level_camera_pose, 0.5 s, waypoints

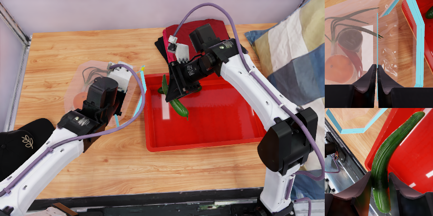R 28 689 343, -71 70 -4, 61 64 47, 24. L -148 700 350, 12 59 80, 93 21 -29, 1. Camera 866, 0 92 40, 100 0 0
R507672336429570496561564547024 L463675338512559580593521471001

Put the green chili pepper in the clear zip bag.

R497663336419552526552585490018 L463675338511559580593521471000
